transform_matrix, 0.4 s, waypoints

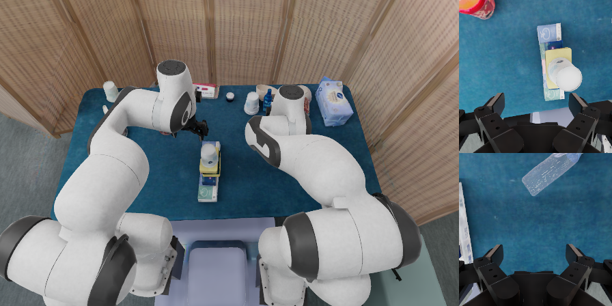R 382 -180 211, 0 0 -100, 5 -100 0, 85. L 351 133 304, 0 -1 -100, -7 -100 1, 85. Camera -154 -42 1141, 48 3 -88, 8 -100 1
right matrix: 0.999 0.052 0.003 0.382 0.052 -0.999 -0.003 -0.180 0.003 0.003 -1.000 0.211; gripper: 0.085
left matrix: 0.998 -0.068 0.002 0.351 -0.068 -0.998 -0.007 0.133 0.003 0.007 -1.000 0.304; gripper: 0.085

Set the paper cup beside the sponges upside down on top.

right matrix: 0.999 0.053 0.003 0.382 0.053 -0.999 -0.004 -0.180 0.003 0.004 -1.000 0.211
left matrix: 0.997 -0.077 -0.002 0.349 -0.077 -0.997 -0.001 0.137 -0.002 0.001 -1.000 0.303
